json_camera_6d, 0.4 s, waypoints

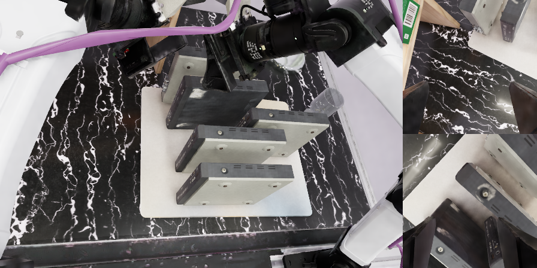R 31 -112 587, -69 0 72, 60 -57 57, 66. L -95 -156 510, 35 -13 93, 41 91 -3, 86. Camera 697, 29 -44 -85
{"right": {"position": [0.031, -0.112, 0.587], "rotation": [-0.409, -0.824, -0.393, 0.598, -0.567, 0.566], "gripper": 0.066}, "left": {"position": [-0.095, -0.156, 0.510], "rotation": [0.840, -0.391, -0.377, 0.411, 0.911, -0.030], "gripper": 0.086}}

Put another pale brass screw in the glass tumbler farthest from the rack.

{"right": {"position": [0.022, -0.130, 0.611], "rotation": [-0.380, -0.834, -0.399, 0.663, -0.547, 0.512], "gripper": 0.066}, "left": {"position": [-0.095, -0.156, 0.510], "rotation": [0.839, -0.392, -0.376, 0.412, 0.911, -0.030], "gripper": 0.087}}
